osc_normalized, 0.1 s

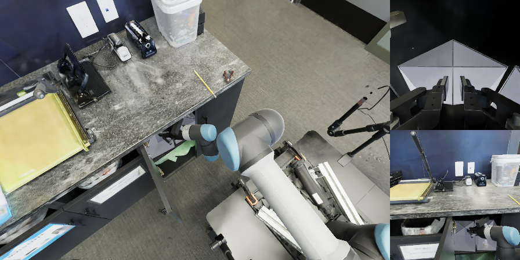R 790 262 165, 67 56 -49, 65 -76 1, 19. Camera 298 384 1147, 37 -25 -89, -56 -83 0

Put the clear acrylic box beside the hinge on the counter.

[0.003, 0.000, -0.007, 0.000, 0.000, 0.000, 0.55]
